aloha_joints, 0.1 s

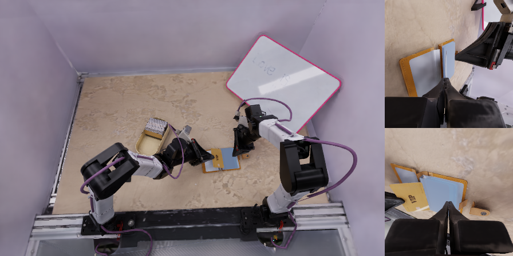R joints 7 97 55 -39 -22 6, 264 -208 29, 8 38 -92, 5 -92 -38, 0. L joints -51 112 44 42 11 -72, 247 -103 47, 41 -80 -44, 1 -48 88, 0. Camera -86 -27 938, 47 0 -88, -4 -100 -2
[-0.892, 1.953, 0.766, 0.730, 0.183, -1.256, 0.01, 0.118, 1.692, 0.959, -0.686, -0.384, 0.103, 0.00]

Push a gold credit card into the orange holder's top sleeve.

[-0.888, 1.971, 0.754, 0.750, 0.187, -1.253, 0.00, 0.123, 1.700, 0.960, -0.691, -0.383, 0.087, 0.00]
